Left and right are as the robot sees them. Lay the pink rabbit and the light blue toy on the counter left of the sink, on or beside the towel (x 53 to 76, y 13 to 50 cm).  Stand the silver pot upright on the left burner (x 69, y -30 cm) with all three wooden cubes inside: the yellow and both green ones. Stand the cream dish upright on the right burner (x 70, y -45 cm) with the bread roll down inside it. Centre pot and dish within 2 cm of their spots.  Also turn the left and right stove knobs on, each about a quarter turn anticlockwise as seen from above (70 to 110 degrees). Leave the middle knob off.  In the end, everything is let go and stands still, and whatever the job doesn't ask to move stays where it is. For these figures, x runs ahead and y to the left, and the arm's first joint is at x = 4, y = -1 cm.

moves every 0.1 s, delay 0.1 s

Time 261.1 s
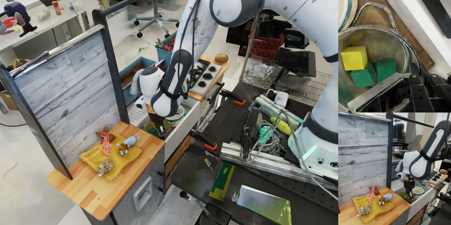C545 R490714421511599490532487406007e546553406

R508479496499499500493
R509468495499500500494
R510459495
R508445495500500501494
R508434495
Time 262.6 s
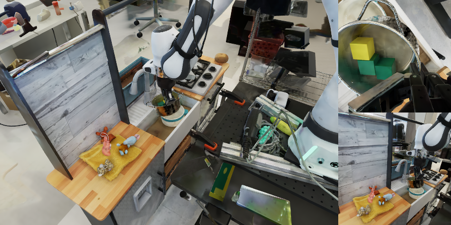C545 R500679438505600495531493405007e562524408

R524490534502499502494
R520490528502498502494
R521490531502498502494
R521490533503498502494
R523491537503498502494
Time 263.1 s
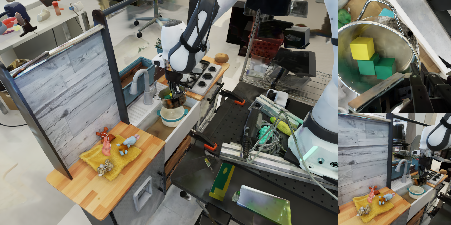C545 R506679449504600496531495405007e566524412

R518491530503498502494
R518491533502498502494
R517491536503498502494
R518492542503498502494
R514493534503498502494
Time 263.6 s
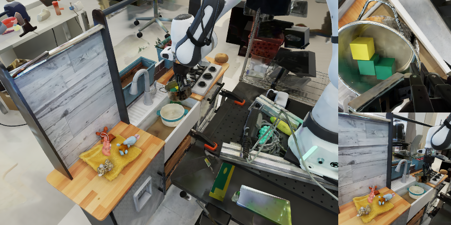C545 R515677464501600498531498405007e571524416

R513495536502498502494
R513497538
R513499543
R510500534
R509500536
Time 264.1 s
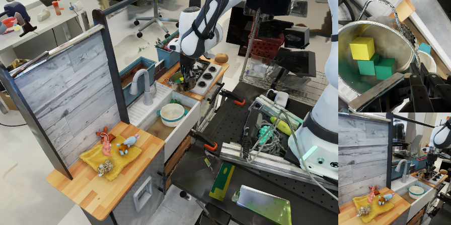C545 R521676478499600501531501405007e575526421

R508500538
R508499543
R506499536
R505501534
R504503529
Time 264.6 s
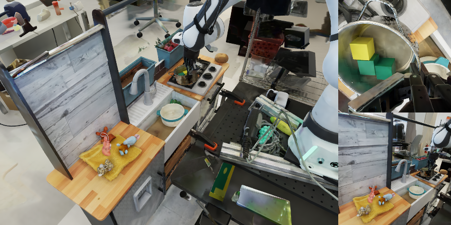C545 R524676491500600501532501405007e578530425

R503503527
R501502522
R500505517
R499507512
R499509509
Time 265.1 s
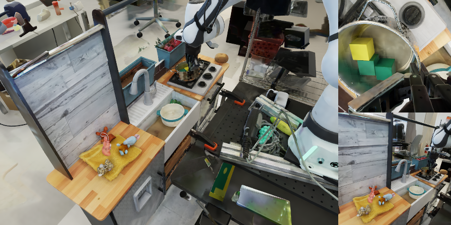C545 R526678499500600501532501405007e579535428

R499509505
R498510503
R498512502
R499513501
R500514500
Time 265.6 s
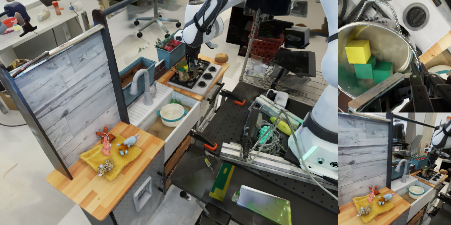C545 R526680500500600501532501405007e579537429

R500512500
R500509500
R499507500
R499505500
R499505500
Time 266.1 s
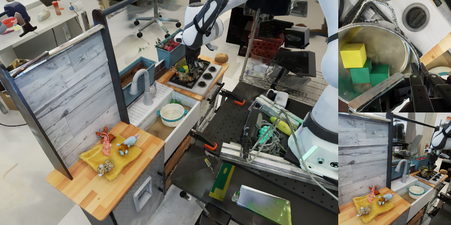C545 R526682500500600500532500405007e579538430

R499505500
R499505500
R499505500
R499504499
R499503499
R499502498
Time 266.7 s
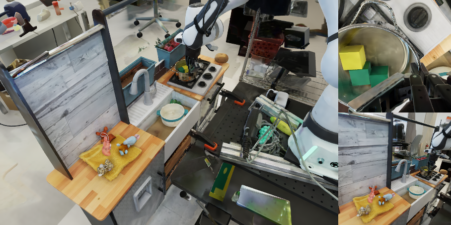C545 R526682500499600500532500405007e579539430

R500502498
R500502498
R500502498
R500502498
R500502498
R500502498
R500502498
R500502498
R500501498500500499524
R501501498500500499524
R501501499500500499522
R501497502501500499512
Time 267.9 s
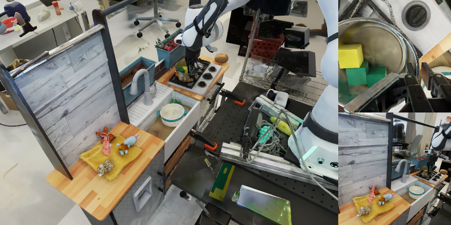C545 R526685498500600498533498405029e579540431

R501479504
R502465502
R497463489
R493465475499501498500
R492479459498502497500
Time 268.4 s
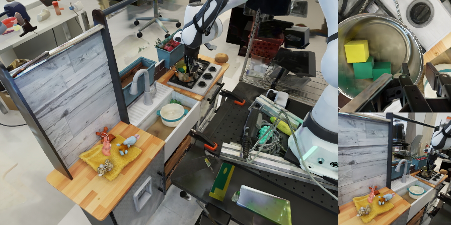C545 R523679500498600500534501406030e578538429

R491491450497504496500
R492500446498505496500
R498499460499505496500
R500500463500505497500
R501500464501505497500
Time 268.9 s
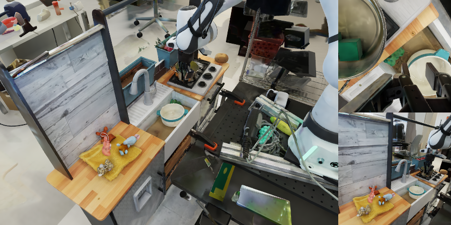C545 R517682483501600496532496405030e574535425

R499501460501505497500
R501498468501504497500
R499499466502504497500
R498500465502505497500
R497503461502505497500
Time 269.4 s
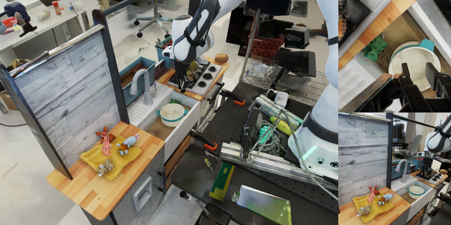C545 R513686470503600495530494405030e569535422

R499500468502504497500
R496503470502504498500
R494505474501505498500
R493507476501505498500
R493508479501505498500
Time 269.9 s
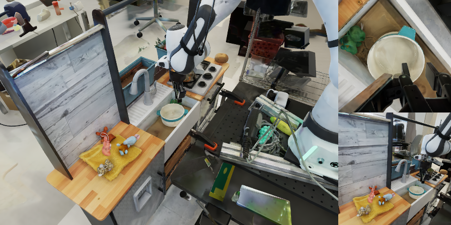C545 R509690457506600493527492404030e564535418

R495507484502504498500
R497507488502504499500
R498505492502504499500
R498504494502504499500
R498503495502504499500
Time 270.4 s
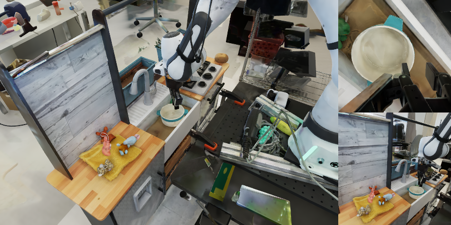C545 R506694451507600493526491404030e561537417

R498503496502504499500
R497503497502503500500
R497503497502503500500
R498503498502504500500
R499501500502504499500
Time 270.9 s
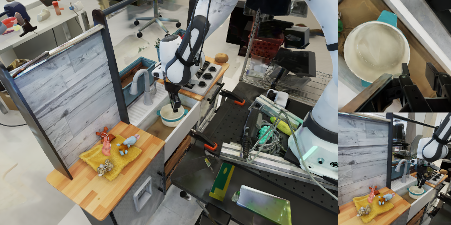C545 R505696448507599493525491404030e559538416

R500500502502503499500
R500498503502503499500
R501498504502503500500
R502497504502503500500
R502498503502503500500
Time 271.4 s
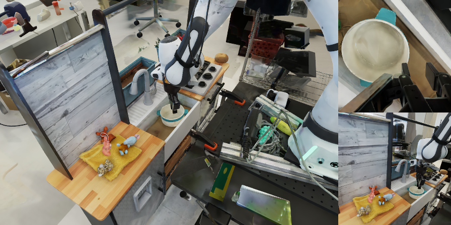C545 R505696449507600493525492403030e559539415

R502498502501503499500
R501497500
R501497499
R500497500
R501497500
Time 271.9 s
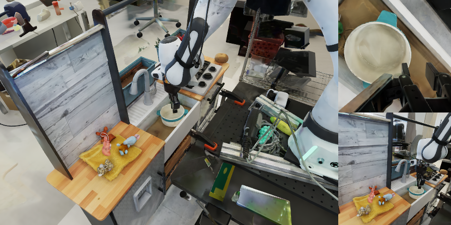C545 R505696449508600494522493403030e558539415

R501497500
R501497500
R501497499
R501498499
R501498499
